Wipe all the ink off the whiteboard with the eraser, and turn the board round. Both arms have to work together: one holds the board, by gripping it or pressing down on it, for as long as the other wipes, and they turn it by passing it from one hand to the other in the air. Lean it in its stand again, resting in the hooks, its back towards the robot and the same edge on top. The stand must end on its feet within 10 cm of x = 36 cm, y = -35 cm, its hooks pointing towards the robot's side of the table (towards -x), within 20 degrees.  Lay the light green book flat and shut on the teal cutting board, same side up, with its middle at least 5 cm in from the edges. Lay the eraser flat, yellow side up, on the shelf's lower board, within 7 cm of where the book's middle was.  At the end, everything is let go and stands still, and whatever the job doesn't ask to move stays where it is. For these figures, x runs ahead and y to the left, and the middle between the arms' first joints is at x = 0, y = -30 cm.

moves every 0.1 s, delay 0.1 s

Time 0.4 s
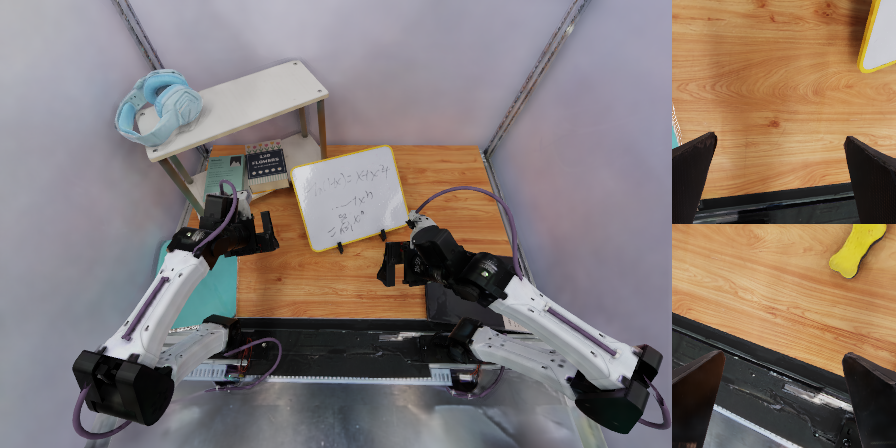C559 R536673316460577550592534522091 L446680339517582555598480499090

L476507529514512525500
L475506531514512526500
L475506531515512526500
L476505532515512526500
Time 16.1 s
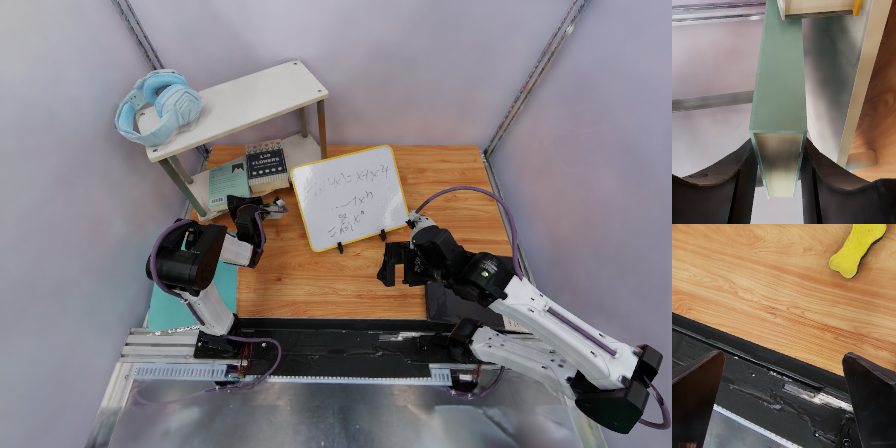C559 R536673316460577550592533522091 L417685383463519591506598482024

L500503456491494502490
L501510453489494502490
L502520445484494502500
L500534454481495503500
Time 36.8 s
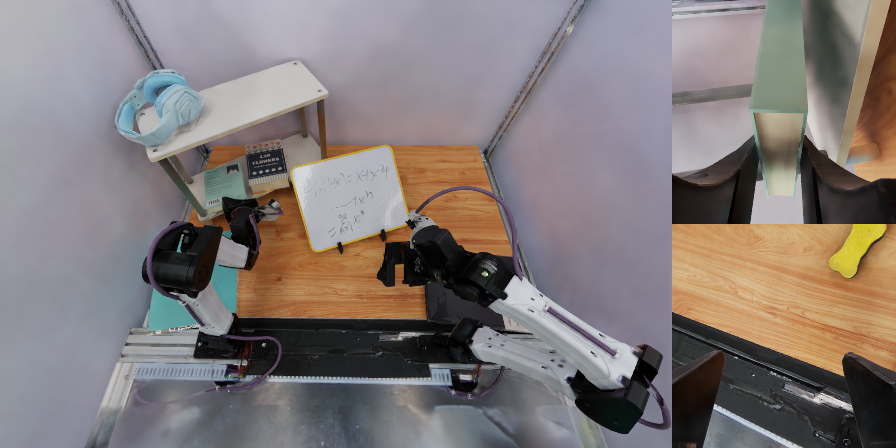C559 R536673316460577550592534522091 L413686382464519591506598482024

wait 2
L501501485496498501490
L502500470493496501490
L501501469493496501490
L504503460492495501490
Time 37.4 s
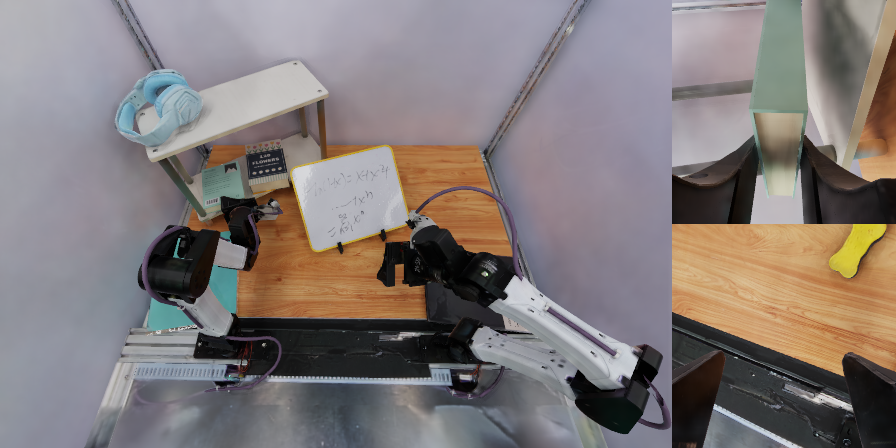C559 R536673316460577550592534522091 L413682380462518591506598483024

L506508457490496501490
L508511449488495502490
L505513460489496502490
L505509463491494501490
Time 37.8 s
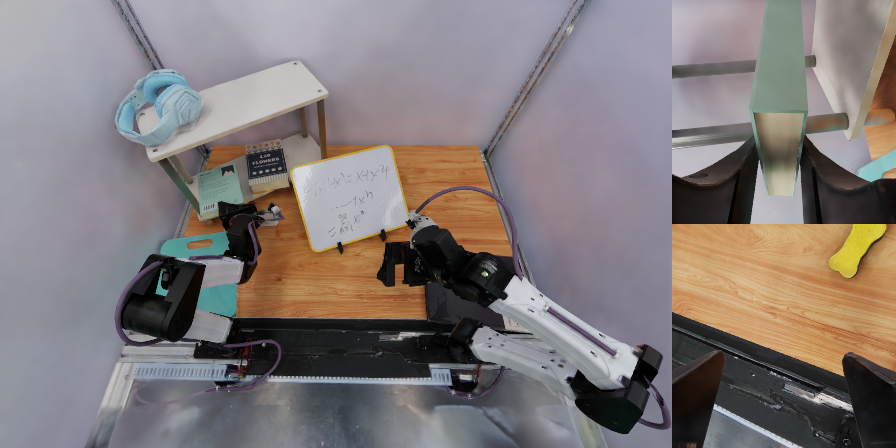C559 R536673316460577550592534522091 L417674368461515591507599487024

L507510463492492501490
L514510457492491501490
L516506454494490501490
L513510453493487501490
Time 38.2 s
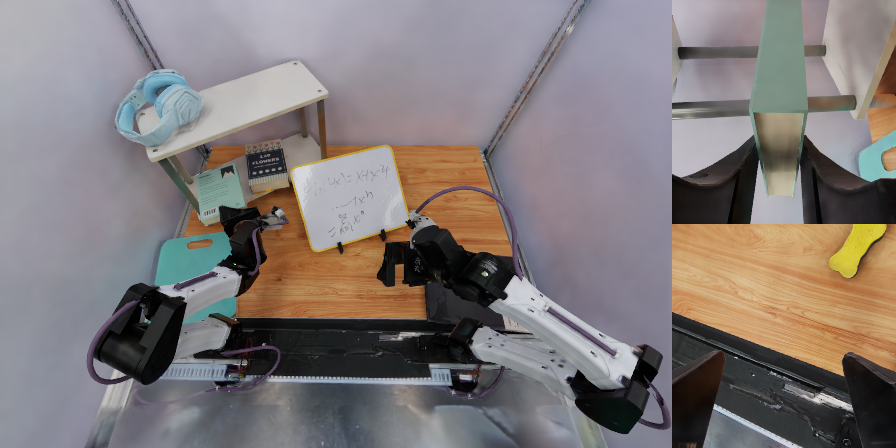C559 R536673316460577550592534522091 L423668360459512590511599492024

L509514452491485502490
L505518453491483503490
L504517455492482504490
L495520459492482505490
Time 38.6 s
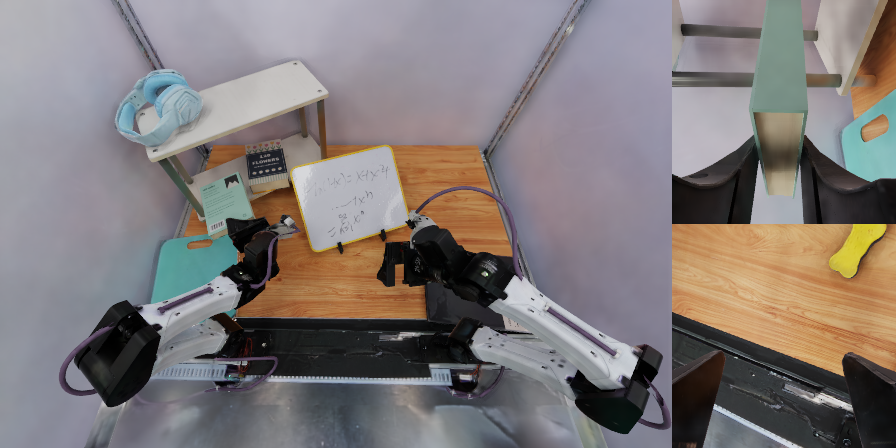C559 R536673316460577550592534522091 L429669351455515588517598492024

L487525462491482507490
L474529464489482510490
L467529464489483513490
L461522462491484514490
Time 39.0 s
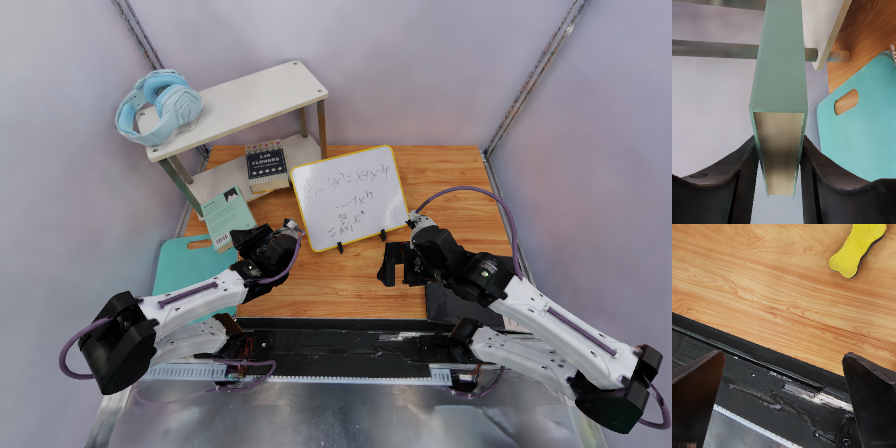C559 R536673316460577550592534522091 L430674344447522582526596491024

L457514460493483514490
L456510458495483515490
L454507457495483517490
L456506458496484518490
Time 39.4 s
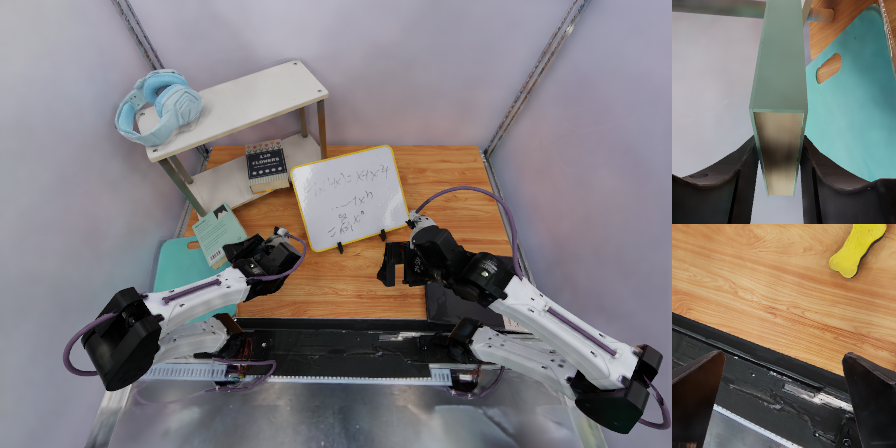C559 R536673316460577550592534522091 L424682337439528574532594491024

L457504460497485518490
L459507462497486519490
L460510463497487520490
L462515465494490522490
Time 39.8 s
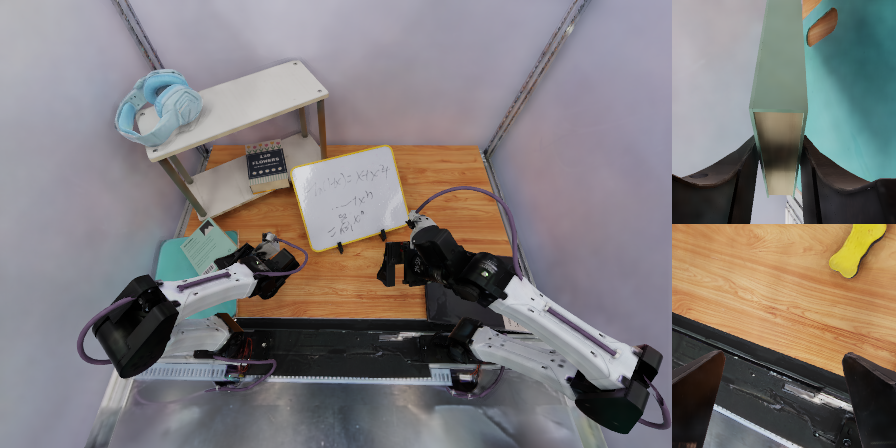C559 R536673316460577550592534522091 L417690329428530563538592499024

L464517468493492523490
L470505474492496523490
L477503482493500521490
L481504486493502519490
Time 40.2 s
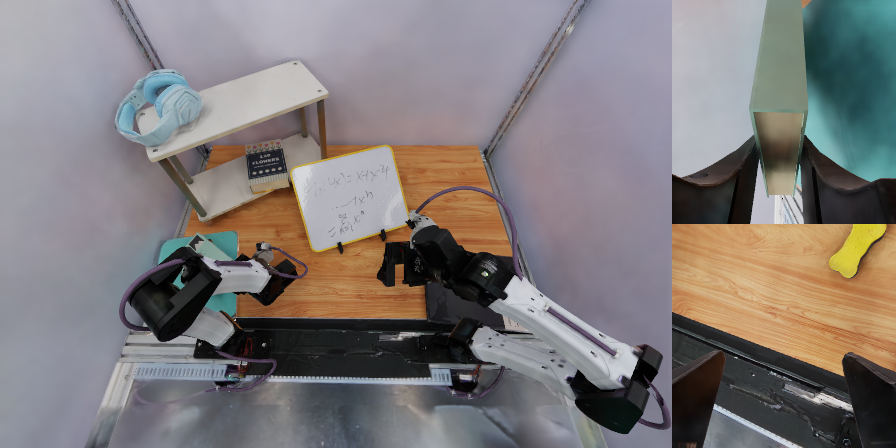C559 R536673316460577550592534522091 L412697325422527556532595500024

L482503486492502518490
L483506485490502516490
L484506484490501514490
L484507483490501513490
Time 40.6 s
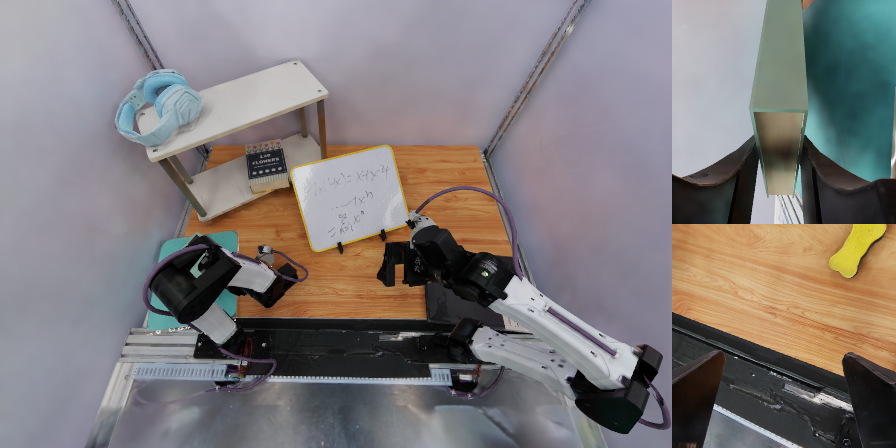C559 R536673316460577550592534522091 L411700325421521557527596502024

L485505483489500512490
L485505483488500511490
L486506482487500510490
L486508482486500510490
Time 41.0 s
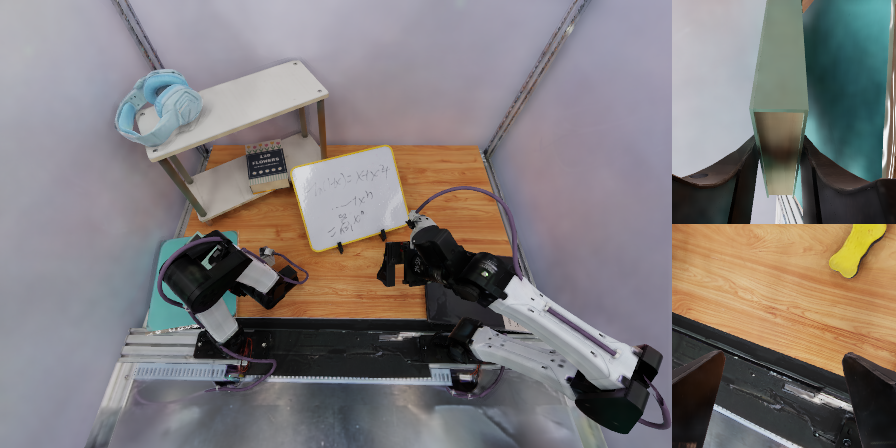C559 R536673316460577550592534522091 L411702326421518558523597502024

L486510482484500510490
L486511481484500509490
L486509481485500508490
L487508481486499507490
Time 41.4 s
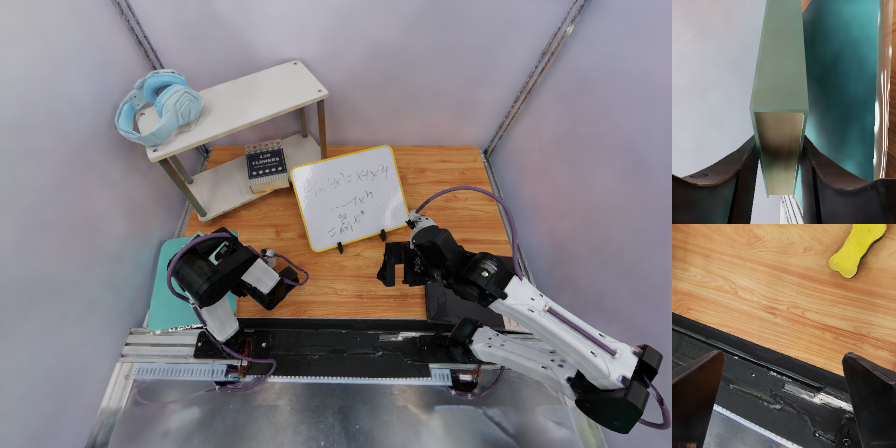C559 R536673316460577550592534522091 L411703326421516559519598499024

L487507480487499506490
L487506480487498505490
L487506480487498505490
L487506480487498505490
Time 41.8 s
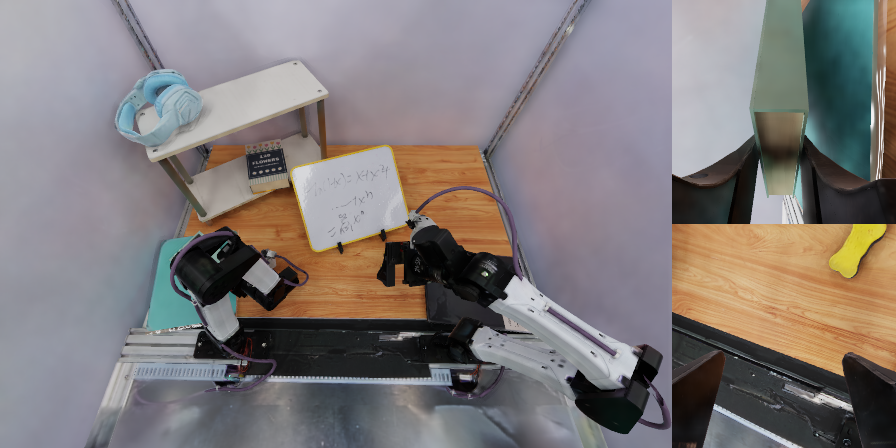C559 R536673316460577550592534522091 L411704326421516559518598498024

L487505481487498505490
L488503482488498505490
L491501486491498503490
L495500491493499502490
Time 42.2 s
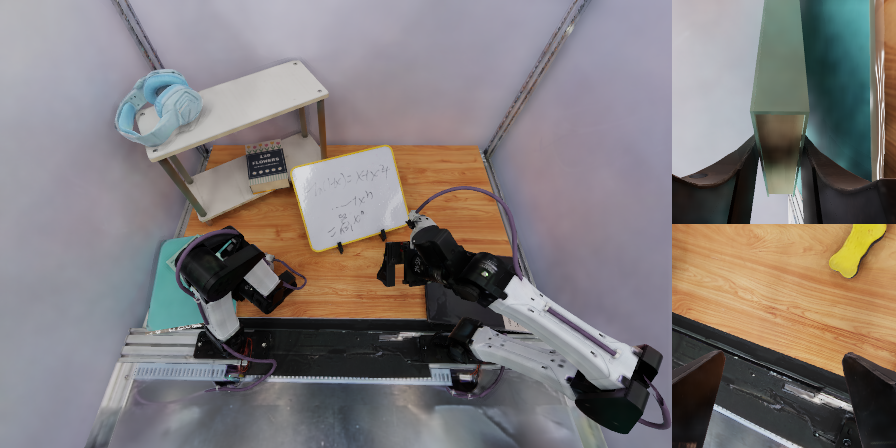C559 R536673316460577550592534522091 L409705324420516558516599494025

L496499493494499502490
L497499495496499502490
L498499498
hold
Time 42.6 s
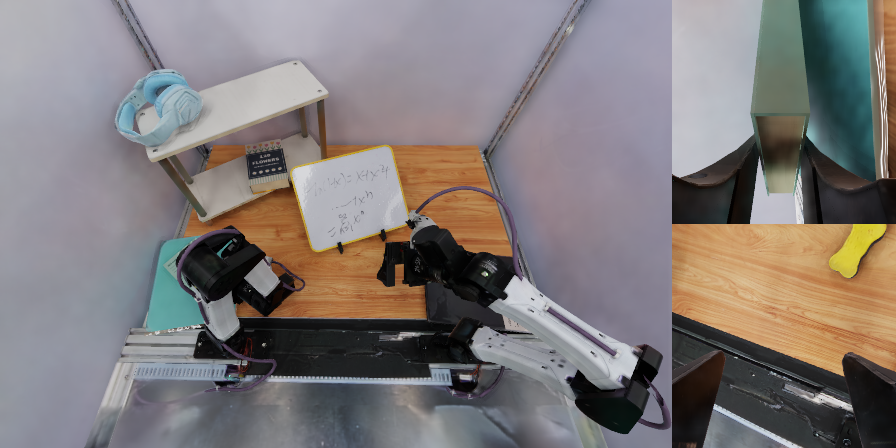C559 R536673316460577550592534522091 L408705321419519556514598488025

L501499502
L502499503
L502498503
L501498503
L501498503
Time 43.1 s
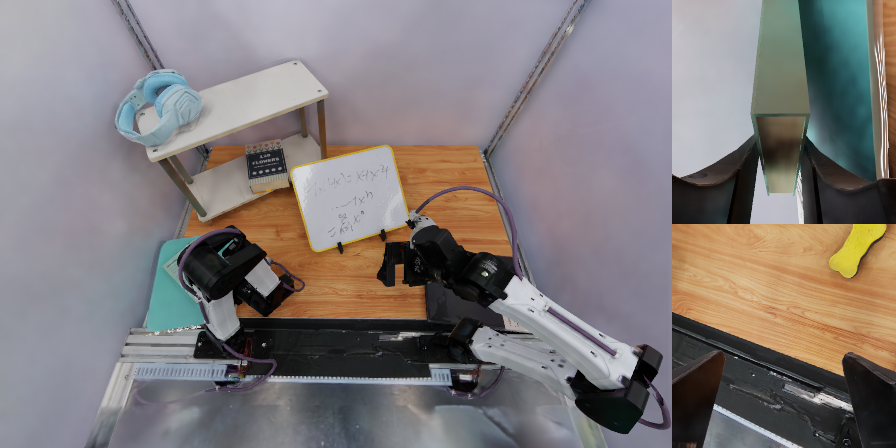C559 R536673316460577550592534522091 L407705321419519555514598488025

L502498503
L502498503
L502499503
L501499503
L501499503
L502499503
L501499504496502498504
L500500506491503496500
L497501505489503493514
L494503502487503491512
L493505497485503491526
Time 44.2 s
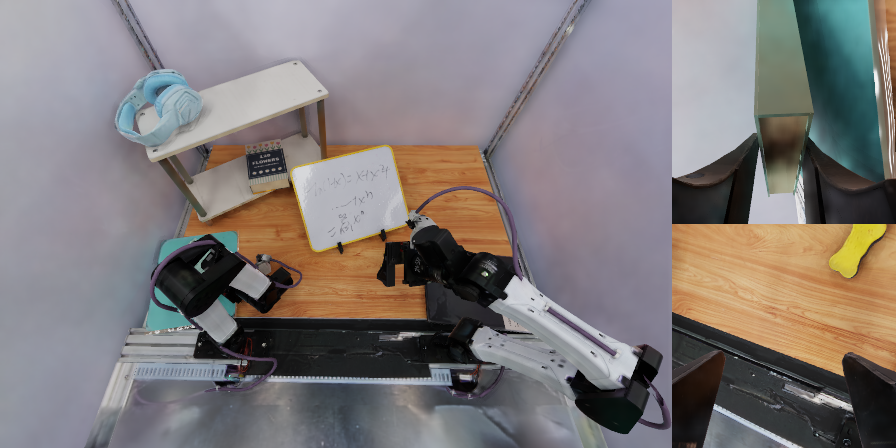C559 R536673316460577550592534522091 L407706322421531554526595483037

L491502493483503493516
L494498489484501492519
L496496485484498490507
L503492484488497493506
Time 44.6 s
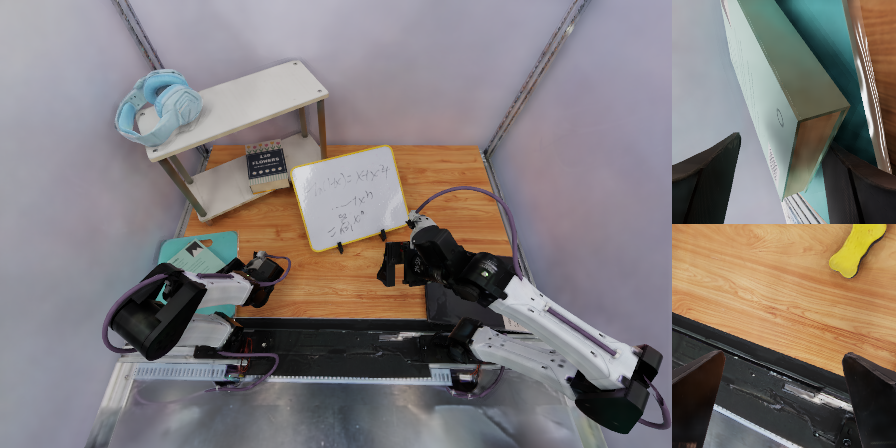C559 R536673316460577550592534522091 L407707321428548549541587474059

L508491486492496496500
L507491489496497500500
L505491493498498503500
L502491496500499504500
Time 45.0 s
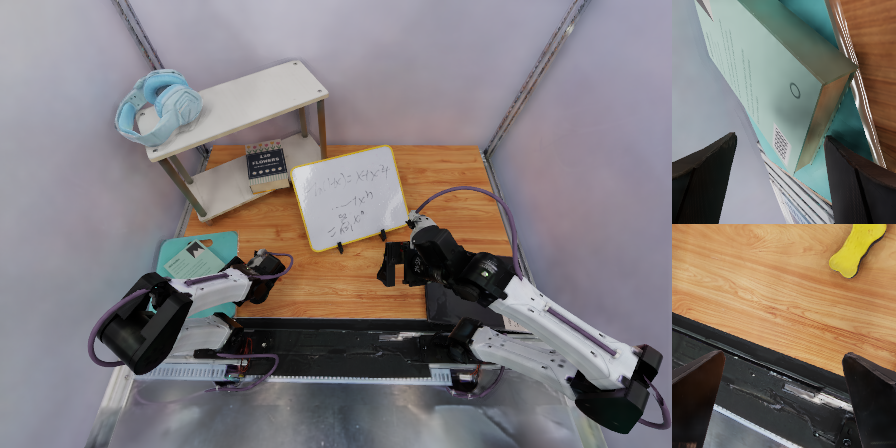C559 R536673316460577550592534522091 L411707319431558544548582469061

L503491499500501504500
L504491502501502504500
L505491503501502504500
L505492504501502504500
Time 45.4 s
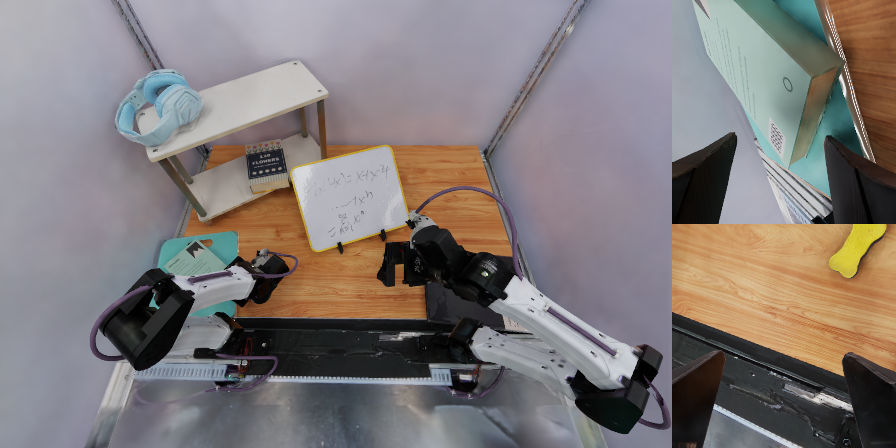C559 R536673316460577550592534522091 L413706319432559544549581468061

L504492504501502504500
L501492503502502504500
L498492502502501505500
L497493501502501505500
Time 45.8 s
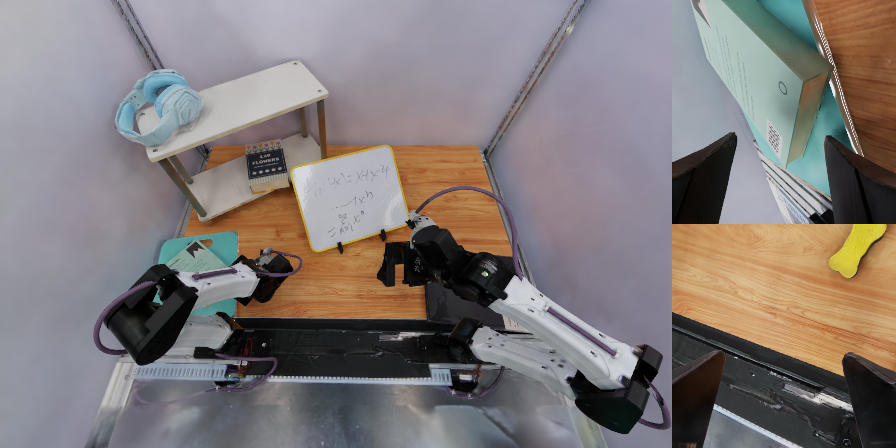C559 R536673316460577550592534522091 L415706320433560545550580467061

L496493502502501505500
L496492502502502505500
L496492502502502505500
L496493502502501505500
L497493502502501505500
